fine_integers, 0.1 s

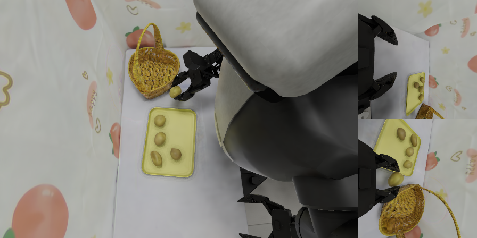R 188 -223 114, 69 3 -73, 9 -99 5, 52. L 27 263 115, 80 -12 -58, -14 -99 1, 92. Camera 207 134 808, -3 -32 -95, -99 10 0
18849,-22296,11378,29021,1633,11559,5242,2668,26318,11531,27237,-1874,13924,9240

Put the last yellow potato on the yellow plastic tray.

19323,-16567,9285,30048,3060,11208,3335,2683,26325,11530,27232,-1868,13921,9240
